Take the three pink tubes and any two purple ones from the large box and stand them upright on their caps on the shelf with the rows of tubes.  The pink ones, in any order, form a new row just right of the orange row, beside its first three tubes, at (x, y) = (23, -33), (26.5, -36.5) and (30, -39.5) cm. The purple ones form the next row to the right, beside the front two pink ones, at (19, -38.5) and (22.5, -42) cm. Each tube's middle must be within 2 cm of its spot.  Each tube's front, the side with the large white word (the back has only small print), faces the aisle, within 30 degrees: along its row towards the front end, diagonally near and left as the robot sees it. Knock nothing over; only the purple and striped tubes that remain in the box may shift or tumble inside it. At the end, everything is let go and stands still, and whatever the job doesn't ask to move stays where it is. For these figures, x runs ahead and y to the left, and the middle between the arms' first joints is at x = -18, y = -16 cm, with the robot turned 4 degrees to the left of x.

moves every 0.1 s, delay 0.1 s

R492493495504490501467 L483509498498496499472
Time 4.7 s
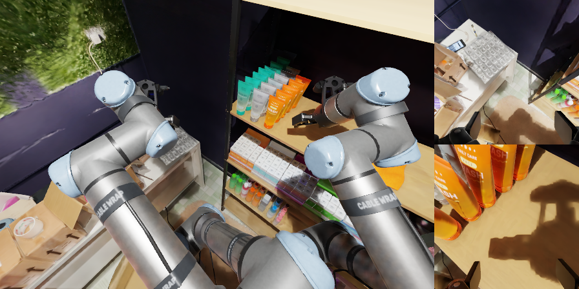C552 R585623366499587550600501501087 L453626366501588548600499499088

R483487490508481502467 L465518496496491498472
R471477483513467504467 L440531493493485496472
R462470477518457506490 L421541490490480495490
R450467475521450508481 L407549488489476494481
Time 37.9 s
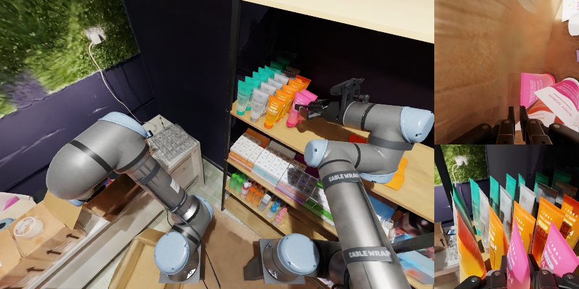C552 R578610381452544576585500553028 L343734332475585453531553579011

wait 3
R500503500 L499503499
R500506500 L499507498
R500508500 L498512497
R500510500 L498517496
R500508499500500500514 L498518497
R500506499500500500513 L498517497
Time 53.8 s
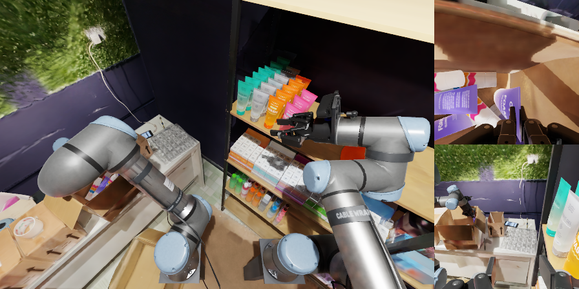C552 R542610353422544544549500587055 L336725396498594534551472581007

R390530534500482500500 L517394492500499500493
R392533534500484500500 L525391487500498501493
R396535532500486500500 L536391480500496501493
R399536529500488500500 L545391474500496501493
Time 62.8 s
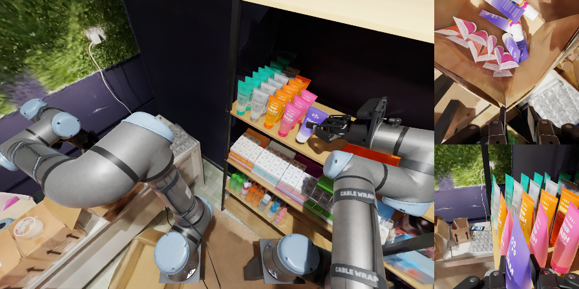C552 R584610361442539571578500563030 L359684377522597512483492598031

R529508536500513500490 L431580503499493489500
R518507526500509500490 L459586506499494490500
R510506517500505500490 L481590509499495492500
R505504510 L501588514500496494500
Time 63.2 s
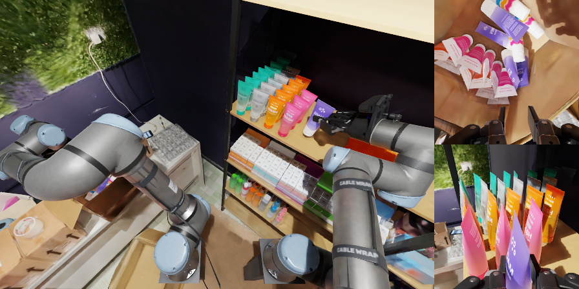C552 R591612369451539577584500554030 L344705378530595513476494597031

R502503505 L515586517500498496500
R501502502 L524579518
L527573519
L525559516
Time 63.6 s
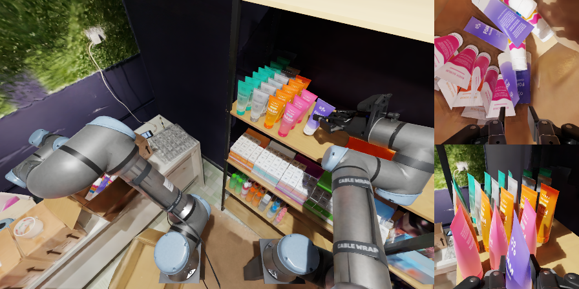C552 R592612370451539578585500553030 L347723382532594513475495597031

L521547512
L515532508
L510521505
L506512503
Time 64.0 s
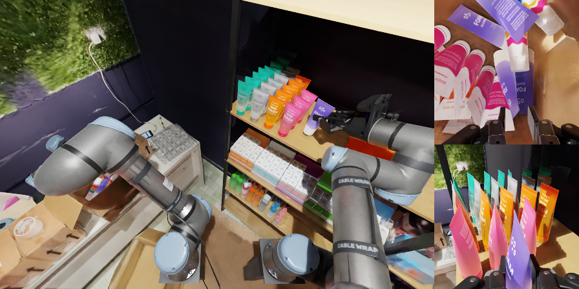C552 R592613370451539578585500553030 L352733384532594513475495597031

L504507502
L502504502
L502503501
L501502501
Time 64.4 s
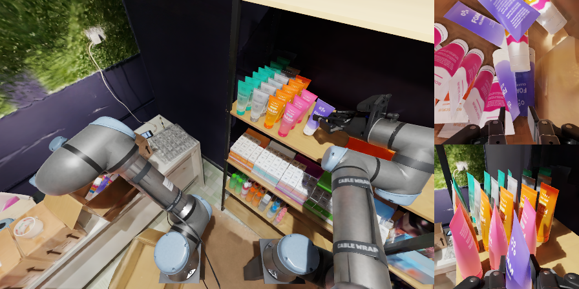C552 R592613370451539578585500553030 L352735385532594513475495597031

hold
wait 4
R500502500 L502504500499499500500
R500505500500500501490 L505509500498498501500
R500507500 L507516501498498501500
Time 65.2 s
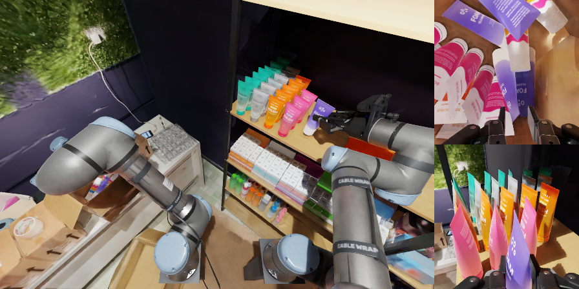C552 R592613370451539578585500553030 L353736385532594513474496597031

R500510500499500502490 L510523501498498501500
R500509501499500501514 L509524501
R500507500499500501513 L509523501
R503503497499500501513 L506517501
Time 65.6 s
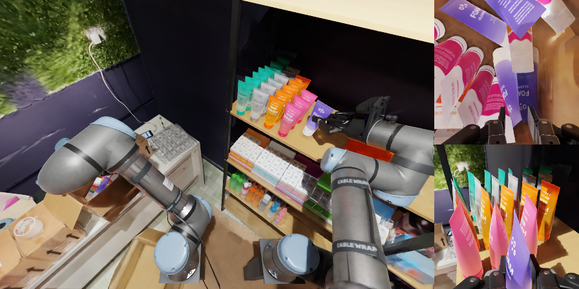C552 R592614370451539578585501553032 L355741385532594512473497596031

R505499494499500501513 L504512501
R511493482499499500510 L503507500499500500469
R516486471 L502504500499500500469
R511482456499491498500 L501502500500500500469
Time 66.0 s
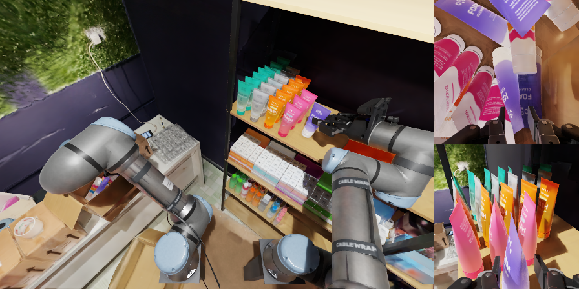C552 R593614367450540577584502554043 L356743385532594512473497596031

R505481444499484497500
R479484443498476497500 L498493498500500500478
R456486445498470497500 L496485497500500500489
R428488459499471498511 L492469496500500500490
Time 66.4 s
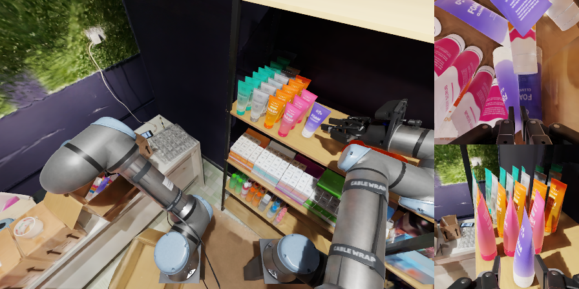C552 R591610353439543566574501568043 L356743385532594512473497596010

R408490472499473498511 L487454494500500500490
R393493485500477499511 L482436493499502500490
R385495494500479499511 L478423492499504499490
R382501504500481500500 L477410491498507498490
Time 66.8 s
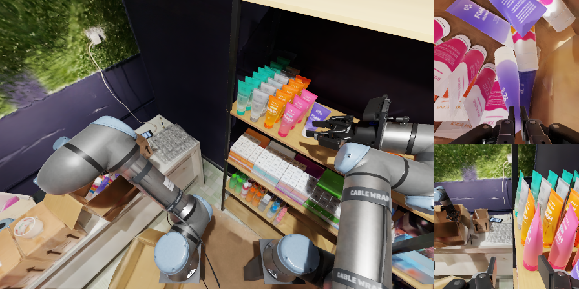C552 R570608349428544553559500580054 L353732384533594511474498596010

R382506512500482501500 L476401490497510497490
R383514521500483501500 L487395489497511497490
R385521529500483501500 L498392488497511496490
R387526534500484501500 L518390488499509496490
